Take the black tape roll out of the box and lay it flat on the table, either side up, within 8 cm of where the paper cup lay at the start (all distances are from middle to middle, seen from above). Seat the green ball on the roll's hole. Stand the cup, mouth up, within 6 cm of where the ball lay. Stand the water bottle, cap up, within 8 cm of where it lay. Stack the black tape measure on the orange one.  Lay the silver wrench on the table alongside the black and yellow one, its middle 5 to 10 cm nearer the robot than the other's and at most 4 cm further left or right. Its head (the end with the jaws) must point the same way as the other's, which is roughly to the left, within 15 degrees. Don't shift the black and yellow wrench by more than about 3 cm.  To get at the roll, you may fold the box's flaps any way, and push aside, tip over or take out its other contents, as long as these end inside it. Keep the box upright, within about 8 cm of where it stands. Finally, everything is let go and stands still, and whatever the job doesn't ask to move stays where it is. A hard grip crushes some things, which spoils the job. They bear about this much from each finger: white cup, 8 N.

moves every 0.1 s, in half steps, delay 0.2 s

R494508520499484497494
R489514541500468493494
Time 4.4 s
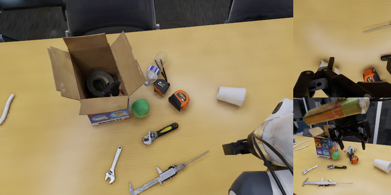C563 R568646287512597520402515485088e562549159

R484520559501454491500
R483524571501448488500
R485524579501446488500
R485522582501444488500
R486522585501444488500
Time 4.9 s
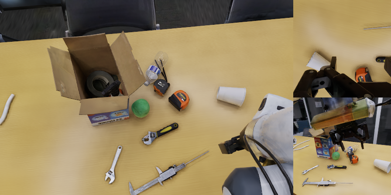C563 R565649294512596524410520462082e564547166

R486522585501444488500
R486520585501444488500
R484520584501442488500
R486522585502442487500
R485522586502442487500
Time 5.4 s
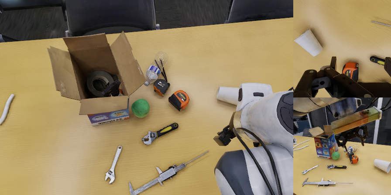C563 R561654306509596528429526434082e565544180

R482524587502444487500
R479524587502444487500
R474526591503444485500
R471530592503444485500
R465532595503446485500
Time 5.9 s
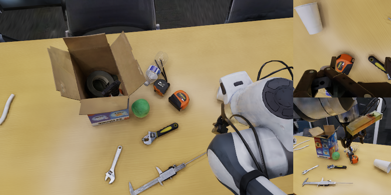C563 R558659319506595532459531414082e565544195

R462534595502446487500
R460536598505446486500
R458538600505446486500
R456540601506448485500
R453540601506448485500
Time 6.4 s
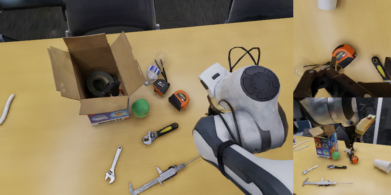C563 R551665332503594535493535406082e561546210

R462530581505462489500
R459530578505462489500
R456530582506460487500
R463524572507466490500
R460530577507466490500
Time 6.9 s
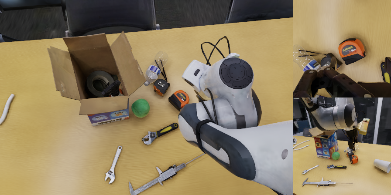C563 R543672345502593537522536409082e556551224

R459534581508462488500
R467528574507468490500
R463532579508466488500
R460534584506462487500
R465528576508466488500
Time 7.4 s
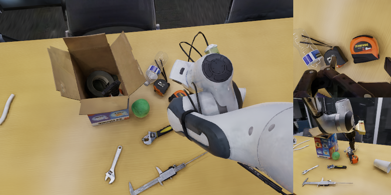C563 R536678355500592540543536417082e553557234

R464530582508464488500
R461534585509460487500
R467528577508466488500
R463530579508464488500
R463530579508464488500
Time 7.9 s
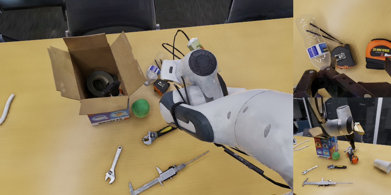C563 R528684365498591542563534430082e551565244

R464528575507466490500
R476520561506476492500
R480518554505478493500
R482514548505480493500
R484512545503482495500
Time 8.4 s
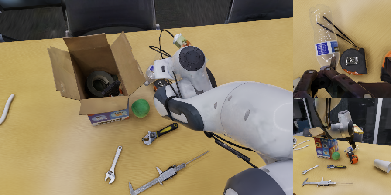C563 R522689374496590544576531443082e550572251

R486510539503484495500
R488510535502486494500
R490508532502486494500
R490508529501488496500
R491508528501488496500
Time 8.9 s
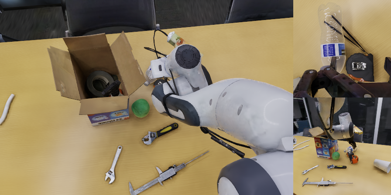C563 R519691379494589545582530451082e550577255

R493508524501490496500
R495506521499492497500
R499502516499494497500
R501500513
R502500511
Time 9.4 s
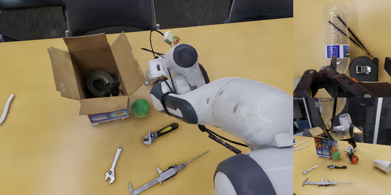C563 R518692382493589546584530455082e550579256

R503500509
R502500508
R502500508
R501500506
hold
